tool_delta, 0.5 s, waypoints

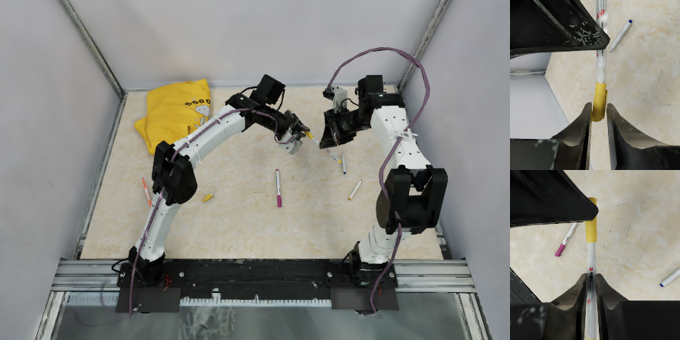R 165 758 526, -62 73 29, 73 40 55, 9. L 113 758 567, 83 54 -14, -54 71 -45, 13. Camera 941, -4 86 50, 100 5 0

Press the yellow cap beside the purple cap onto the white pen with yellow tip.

R509497500502504497491 L517501504499505500487
